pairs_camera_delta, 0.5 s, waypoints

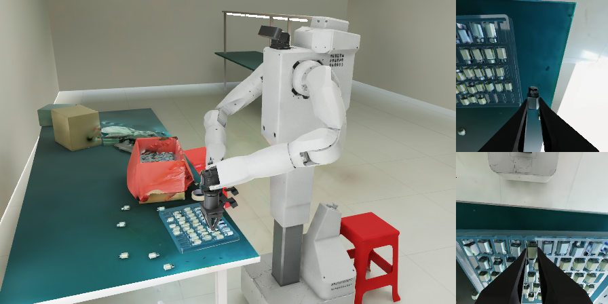R -52 278 1904, 1 94 35, 40 32 -86, 19. L -64 294 1617, 0 94 34, 39 31 -87, 19. Camera 951, 0 -94 -34

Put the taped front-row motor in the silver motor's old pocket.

R: position x=-27 y=-7 z=-61 rotation rx=-0.9 ry=+0.2 rz=+0.3 grip=-7 | L: position x=+0 y=+0 z=+1 rotation rx=+0.3 ry=-0.6 rz=-0.2 grip=-7
